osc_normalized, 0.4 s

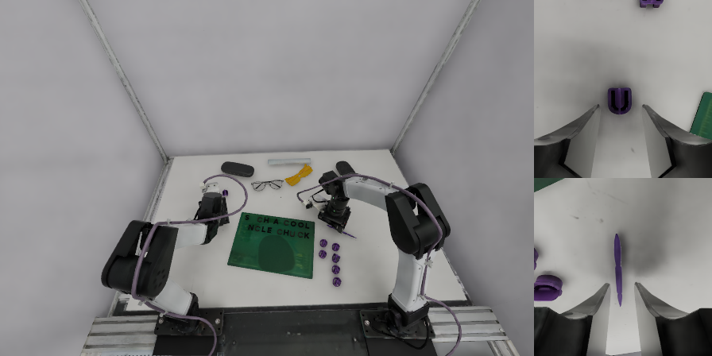R 314 -202 23, 1 -1 -100, 88 -48 1, 26. L 360 272 35, 76 14 -64, 19 -98 1, 45. Camera -115 52 825, 64 3 -76, 1 -100 -3

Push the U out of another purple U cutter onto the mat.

[-0.006, -0.001, -0.046, -0.004, 0.012, -0.002, 0.43, 0.000, 0.000, 0.000, 0.000, 0.000, 0.000, -0.01]
